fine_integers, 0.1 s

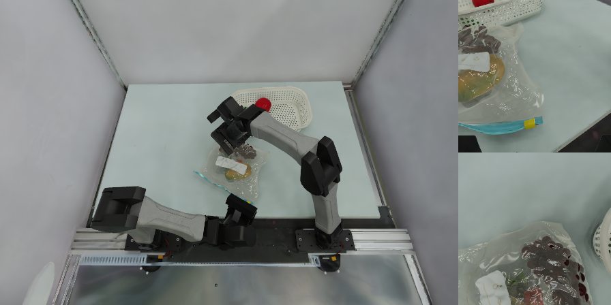R 323 9 127, 29 32 -90, 73 -69 -1, 73. L 81 -22 68, 74 -44 -51, -52 -85 -2, 38. Camera -177 1 955, 50 3 -87, 0 -100 -3
32283,946,12735,-26591,-11444,-6064,7313,8081,-2169,6794,24338,-6987,13906,3823

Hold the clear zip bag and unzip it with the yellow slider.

32175,798,10365,-26952,-11622,-5654,7302,8469,-1745,7152,24366,-7051,13879,3799
